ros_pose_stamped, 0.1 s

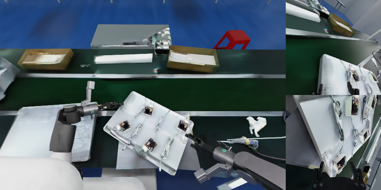R 241 -376 106, 52 47 -72, 52 49 70, 70. L 465 33 106, 46 -74 -49, -43 -67 60, 70. Camera 111 -118 793, 52 0 -85, 0 -100 1
right_pose: {position: {x: 0.2412, y: -0.3763, z: 0.1063}, orientation: {x: 0.371, y: 0.849, z: 0.342, w: 0.156}}
right_gripper: {position: 0.0704}
left_pose: {position: {x: 0.4646, y: 0.0325, z: 0.1058}, orientation: {x: 0.858, y: -0.109, z: 0.315, w: 0.392}}
left_gripper: {position: 0.0698}

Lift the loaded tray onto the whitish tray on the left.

right_pose: {position: {x: 0.2401, y: -0.3751, z: 0.0751}, orientation: {x: 0.373, y: 0.849, z: 0.342, w: 0.153}}
left_pose: {position: {x: 0.4626, y: 0.0316, z: 0.0735}, orientation: {x: 0.859, y: -0.109, z: 0.311, w: 0.391}}
left_gripper: {position: 0.0702}
